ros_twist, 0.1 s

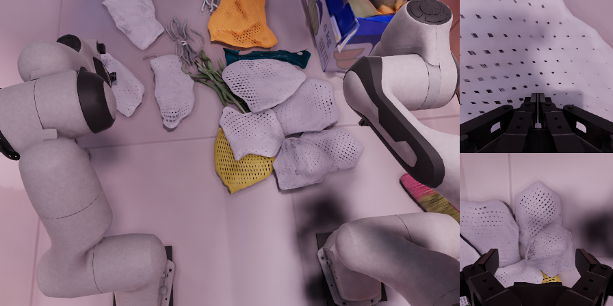R 334 -305 303, -1 0 -100, -100 -1 1, 85. L 634 449 29, 27 8 -96, 0 -100 -8, 1. Camera -43 40 1074, 34 -1 -94, -7 -100 -1

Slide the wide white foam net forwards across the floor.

right_twist: {linear: {x: 0.000, y: 0.000, z: 0.000}, angular: {x: 0.00, y: 0.00, z: 0.00}}
right_gripper: {position: 0.085}
left_twist: {linear: {x: 0.037, y: 0.008, z: 0.056}, angular: {x: 0.00, y: 0.00, z: 0.00}}
left_gripper: {position: 0.000}
